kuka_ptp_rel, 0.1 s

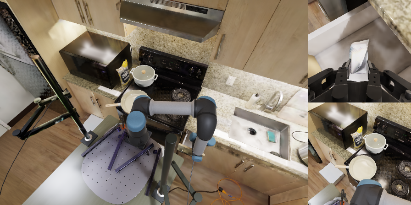R joints -254 -10 97 -160 -71 -132, 337 -392 -55, 24 35 -91, 82 -57 0, 30. Camera -435 -337 1446, 55 27 -79, 44 -90 0

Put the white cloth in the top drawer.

GRIP(4.9)
